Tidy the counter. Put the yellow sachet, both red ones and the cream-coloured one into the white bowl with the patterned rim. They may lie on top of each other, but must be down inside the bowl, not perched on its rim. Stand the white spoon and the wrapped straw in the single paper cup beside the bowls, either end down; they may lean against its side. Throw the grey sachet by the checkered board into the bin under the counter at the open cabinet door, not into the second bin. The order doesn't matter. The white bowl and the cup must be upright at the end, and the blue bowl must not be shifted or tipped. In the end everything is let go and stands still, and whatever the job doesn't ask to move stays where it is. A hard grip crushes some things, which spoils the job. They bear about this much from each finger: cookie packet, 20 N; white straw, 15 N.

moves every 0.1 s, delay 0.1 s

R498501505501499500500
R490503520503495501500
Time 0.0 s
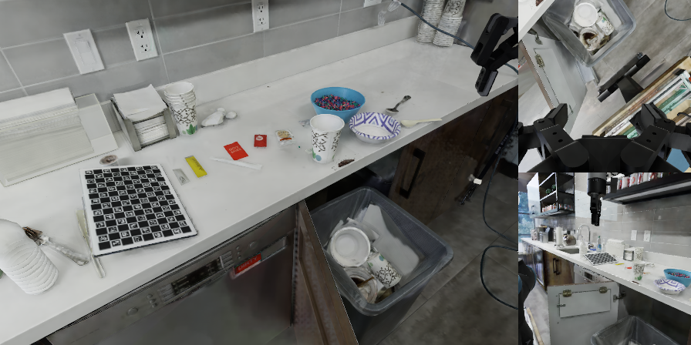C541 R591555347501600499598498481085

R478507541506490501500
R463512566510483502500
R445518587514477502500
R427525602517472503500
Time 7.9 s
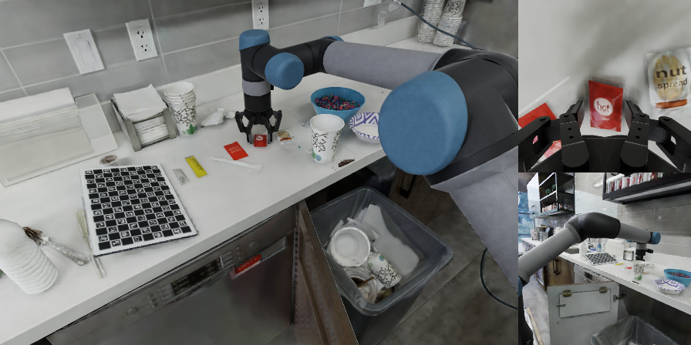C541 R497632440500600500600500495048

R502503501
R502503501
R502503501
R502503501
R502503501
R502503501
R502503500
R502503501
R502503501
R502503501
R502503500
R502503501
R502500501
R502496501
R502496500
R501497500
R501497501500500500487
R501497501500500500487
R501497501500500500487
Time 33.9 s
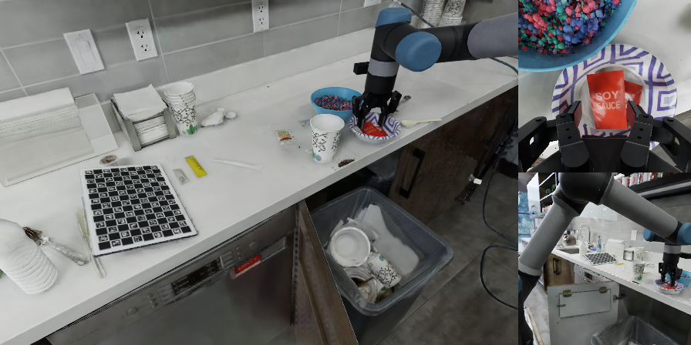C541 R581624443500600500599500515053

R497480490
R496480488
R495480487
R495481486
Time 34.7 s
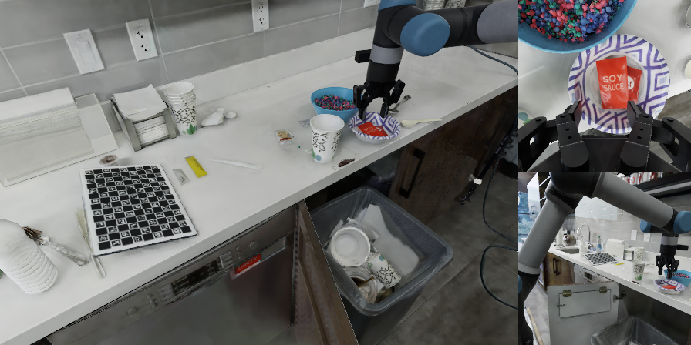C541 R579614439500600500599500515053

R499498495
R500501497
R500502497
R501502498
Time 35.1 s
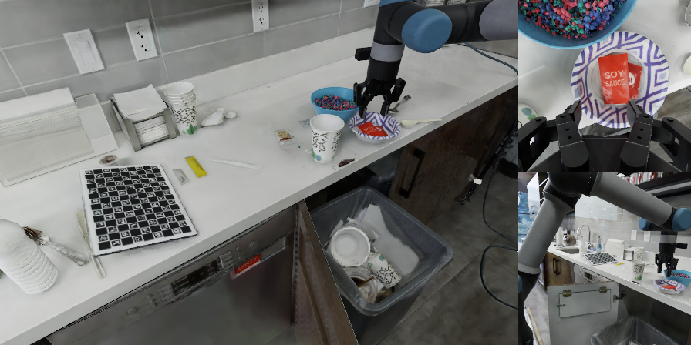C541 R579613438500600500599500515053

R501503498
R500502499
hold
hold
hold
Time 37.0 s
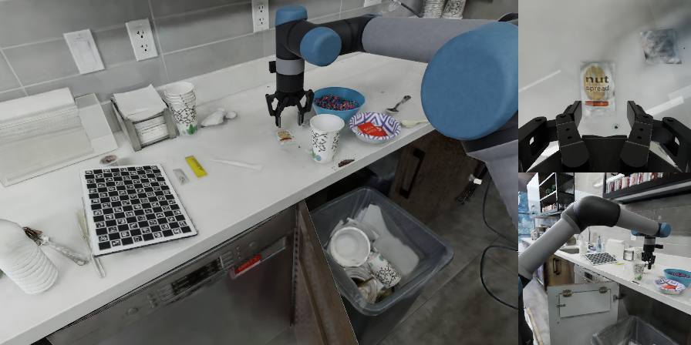C541 R519621444500600500599500512053

R494502500
R497502501
R499501501
hold
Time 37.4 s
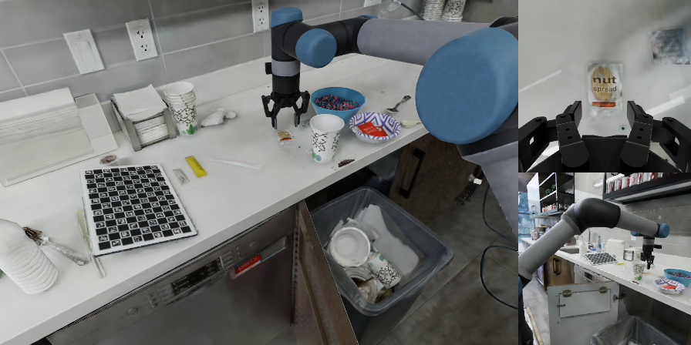C541 R517621444500600500599500512053

hold
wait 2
R500504504500498500509
R500509508500495500509
R499513511500492500509
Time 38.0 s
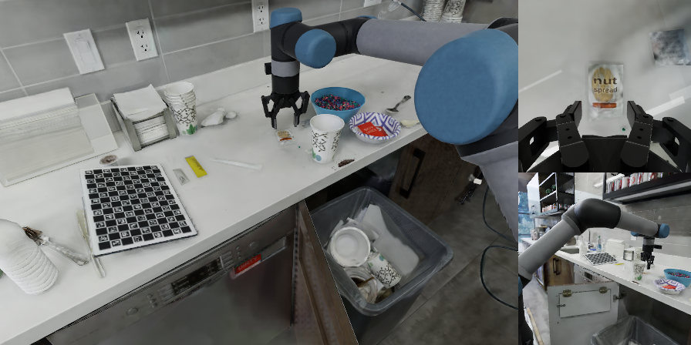C541 R517622444500600500599500512053

R499516513500491500509
R499518511500492500500
R500521508500495500500
R500521506500497500500
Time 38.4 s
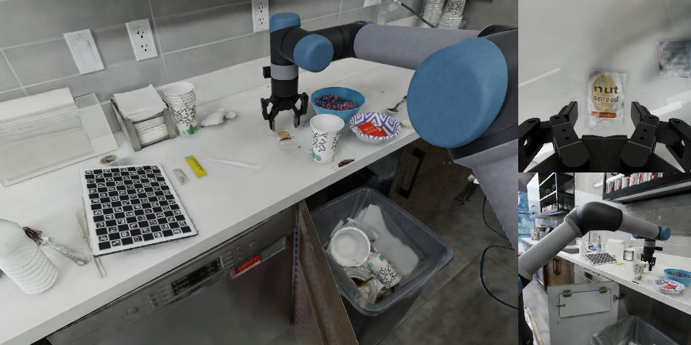C541 R516625447500600500598500519062

R501519504
R501516502
R501512501
R501509500
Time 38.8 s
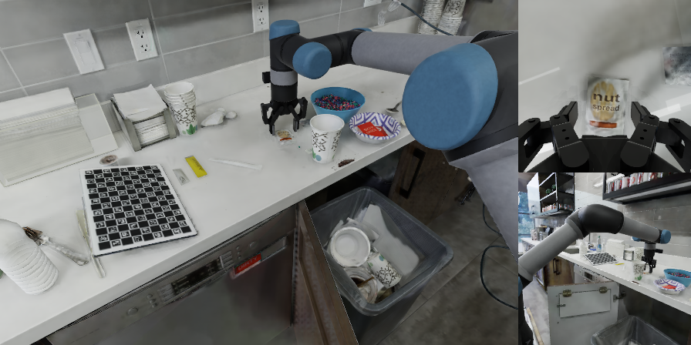C541 R516630448500600500598500520062

R501507500
R501506500
R501505500
R501504500
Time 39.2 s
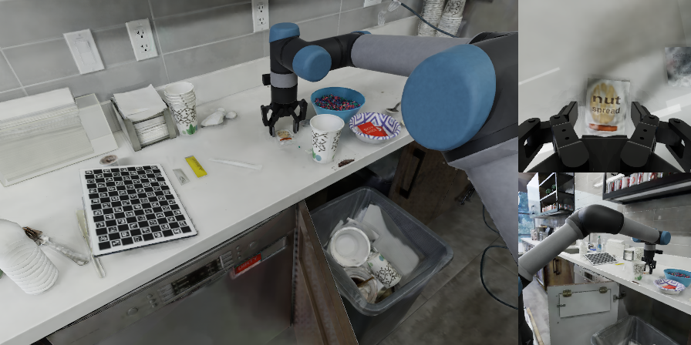C541 R516631448500600500598500520062

R501503500
R501503500
R501502500500500500487
R501502500500500500487
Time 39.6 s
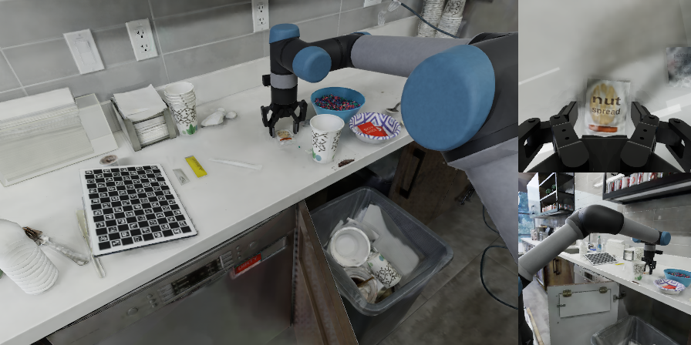C541 R516631448500600500598500520062

R501501500500500500487
hold
hold
hold
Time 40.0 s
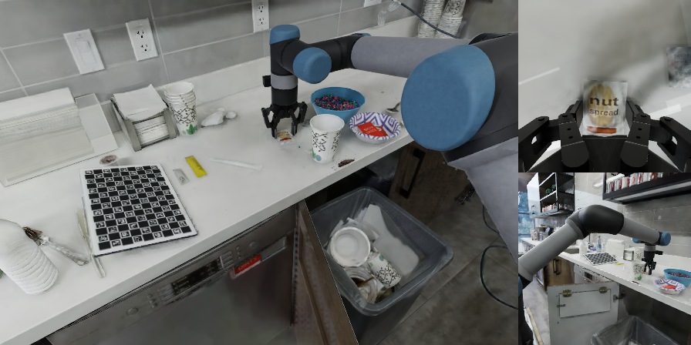C541 R516632448500600500598500520050

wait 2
R500498499
R500496499
R500490499
R500484499
R500479500
R500473500
R500470501
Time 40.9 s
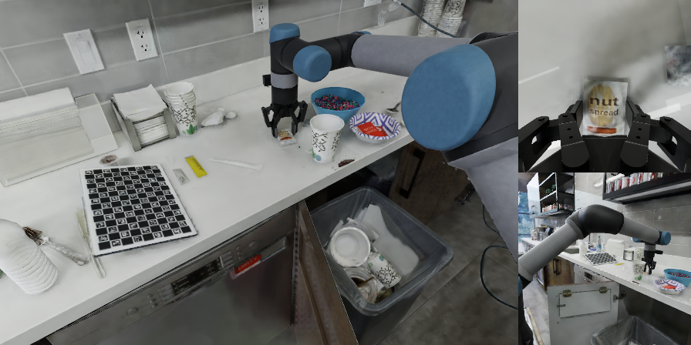C541 R517631448500600499598500520050

R500468501
R499467501
R499470501
R499476501
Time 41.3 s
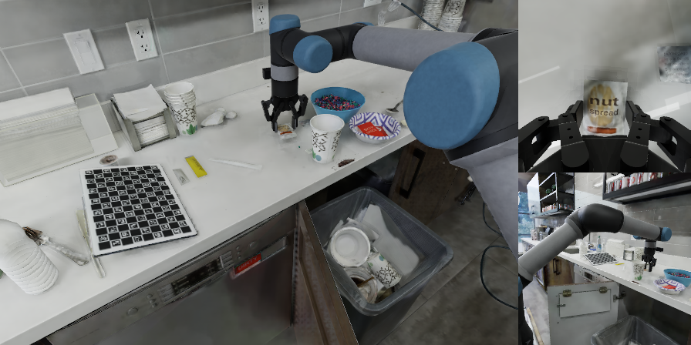C541 R517625448501600499598500520050

R499482501
R499486501
R499489501
R499491500
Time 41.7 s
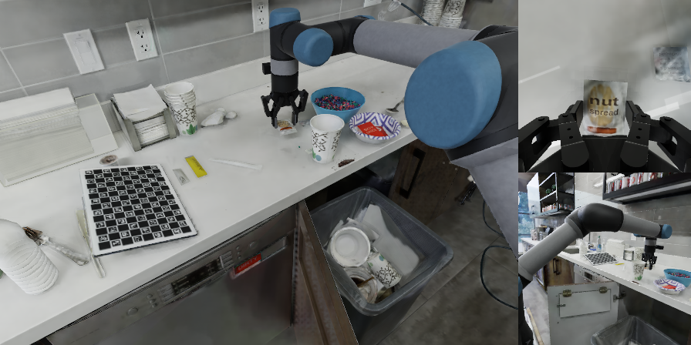C541 R517622448500600499598500520050

R500493500
R500496500
hold
hold
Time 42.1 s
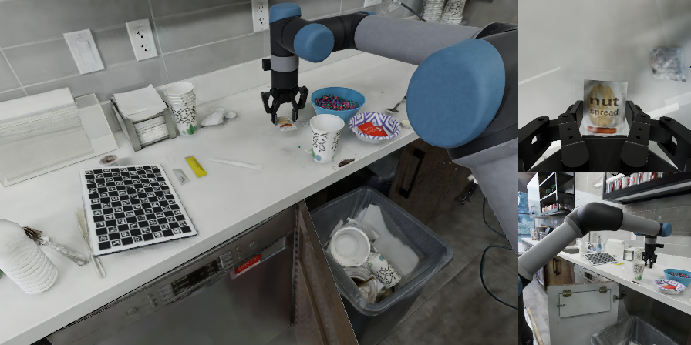C541 R517619448500600500598500520050

R500502500
R500503500
R500503500
R500503500
R500503500
R500503500
R500503499
R516496502
R557479507500501500500
R613457508500503500500
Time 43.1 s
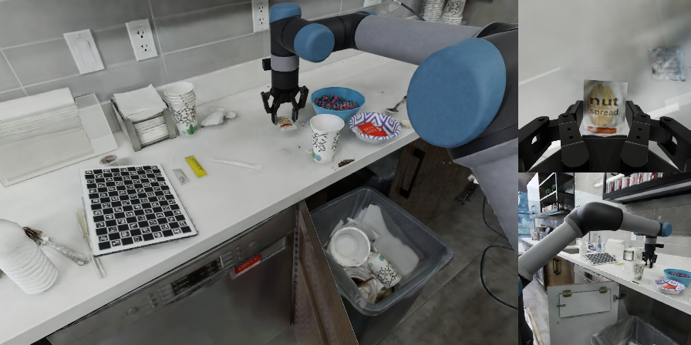C541 R518619448500600500598500520050

R606458507
R644445497500504500500
R612457494
R635452481500503500500
